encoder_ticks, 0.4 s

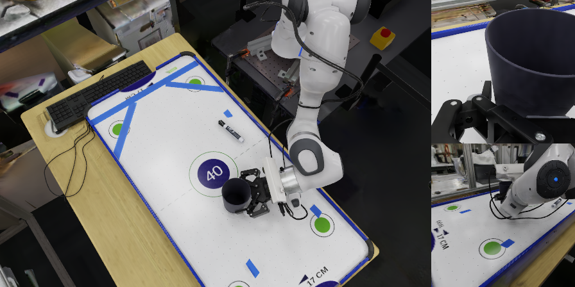R joints 47 47 -3 -96 -84 120 -43, 629 345 132, 77 -48 -43, -52 -85 1, 88. Camera 905 574 1210, -30 -34 -89, -75 66 0
2580,2584,2012,959,1093,3414,1563,88

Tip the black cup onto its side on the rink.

2583,2591,2005,962,1082,3424,1574,88
